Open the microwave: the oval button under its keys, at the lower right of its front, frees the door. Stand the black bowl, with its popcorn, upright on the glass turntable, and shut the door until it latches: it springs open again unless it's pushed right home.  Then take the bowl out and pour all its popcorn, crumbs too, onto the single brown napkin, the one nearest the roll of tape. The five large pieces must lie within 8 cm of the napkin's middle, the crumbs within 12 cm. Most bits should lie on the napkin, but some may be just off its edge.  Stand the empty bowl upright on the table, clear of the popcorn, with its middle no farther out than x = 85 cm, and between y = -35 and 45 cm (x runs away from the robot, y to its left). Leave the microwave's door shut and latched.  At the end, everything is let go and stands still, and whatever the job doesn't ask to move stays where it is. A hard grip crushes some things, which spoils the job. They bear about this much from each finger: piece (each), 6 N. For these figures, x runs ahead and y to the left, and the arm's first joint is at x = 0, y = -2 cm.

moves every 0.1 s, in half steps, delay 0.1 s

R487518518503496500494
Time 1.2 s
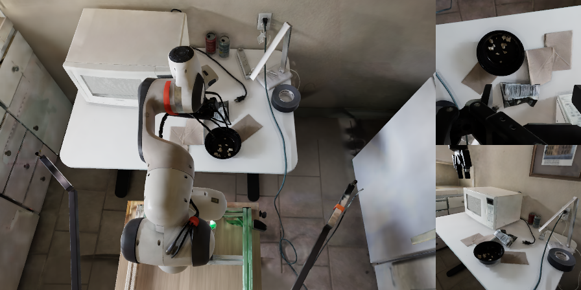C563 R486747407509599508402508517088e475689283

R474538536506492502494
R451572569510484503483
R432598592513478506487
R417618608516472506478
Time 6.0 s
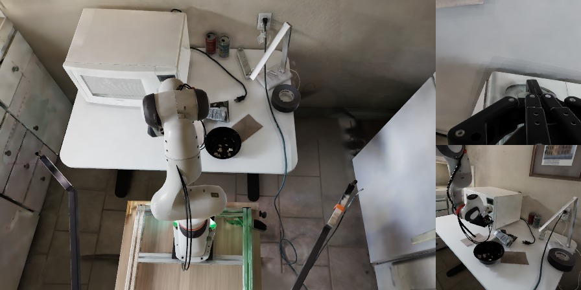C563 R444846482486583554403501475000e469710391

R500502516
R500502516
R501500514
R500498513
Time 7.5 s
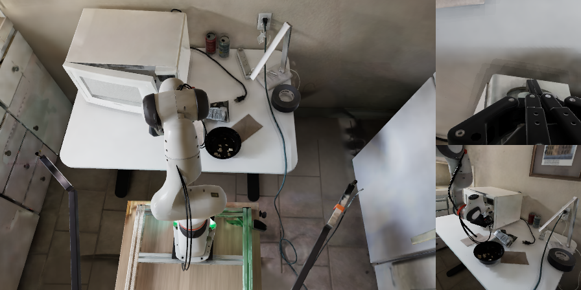C563 R444847483486584553403500475000e469709390

R513408427496498499500
R506370426488494495500
R499342428480492493500
R491328431471488491500
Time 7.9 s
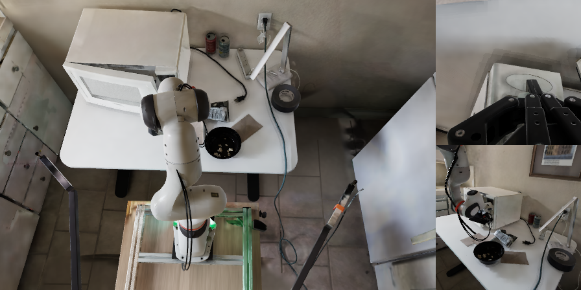C563 R444838480486585551404501473000e470702384

R485326426467486490500
R484332423465484488500
R482342426465484486500
R480346443466484487500
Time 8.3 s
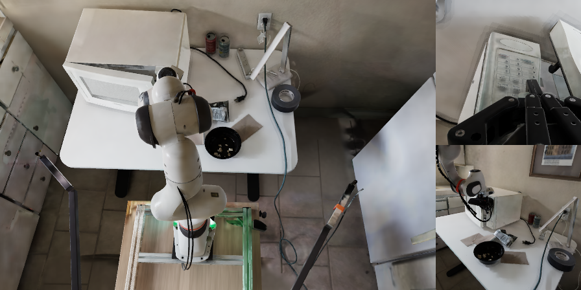C563 R442811477488592538405500468000e473687364

R477350459468486488500
R474354493474492491500
R473358522478494492500
R468382546484500494500
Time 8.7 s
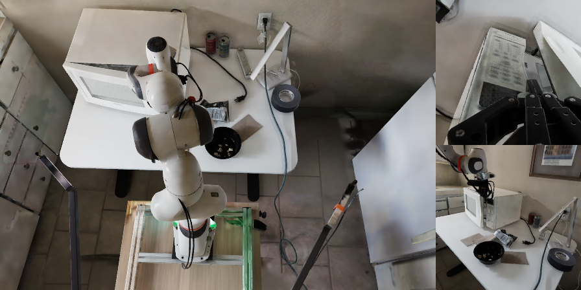C563 R440786476491596525407501464000e474681353

R461406561489504498500
R439460553490504499500
R415506540492502501500
R409548522493500499500
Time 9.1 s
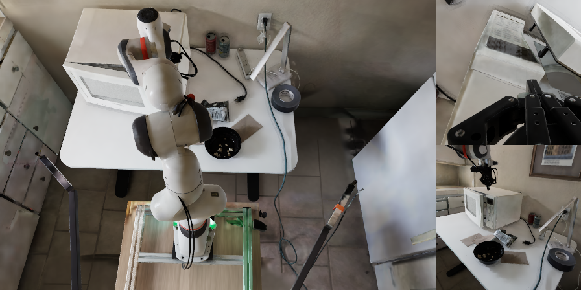C563 R436768485493597523406501466000e473683356

R411568508493500499500
R429580497493500499500
R443582496
R454572479494500500500
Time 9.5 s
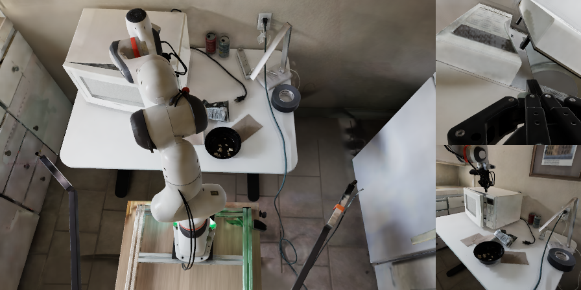C563 R425775487494598520406501466000e469687364

R459562462493500499500
R460542426490500497500
R462526394487500497500
R460518363483500496500
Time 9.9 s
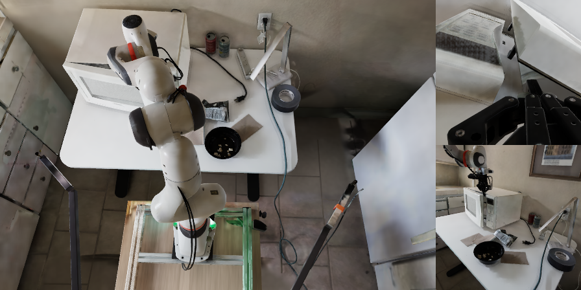C563 R420783485494598517406500467000e468688366

R465510338480500493500
R458506319475502492500
R453504309474502491500
R442504307472502492500
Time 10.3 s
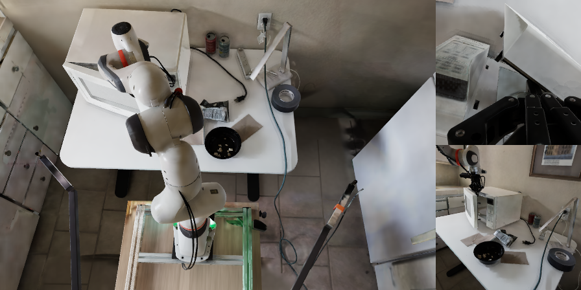C563 R414783469498600508405500468000e467685360

R435506309472504492500
R425508314472504492500
R420510320471504494500
R412510329471504494500
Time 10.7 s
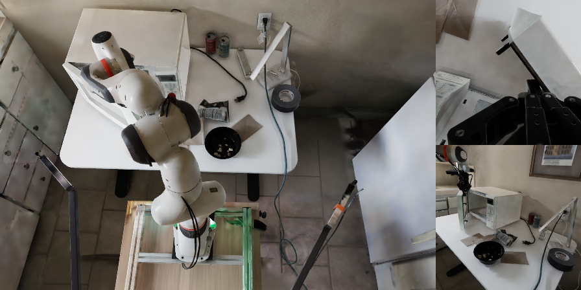C563 R403783447502600497405501469000e465683353

R407510338471504494500
R398510349471504494500
R389508359470504492500
R379508374468504494500
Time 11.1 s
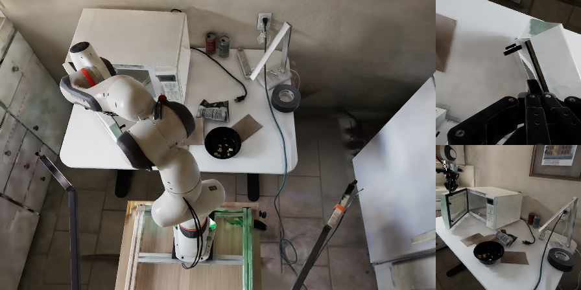C563 R388783427506599486404501471000e462683351

R371512386468504494500
R385514406470504495500
R403514422473502495500
R438512447479502497500
